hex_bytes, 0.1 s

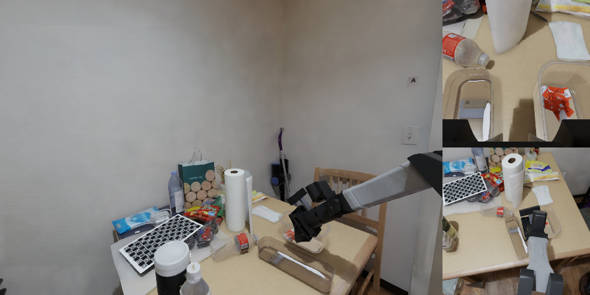R 279 446 608, -44 68 59, 75 -8 66, 34. Camera 525, -1 14 99, 100 4 0

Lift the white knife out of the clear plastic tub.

7FD82E8097F98248028B5
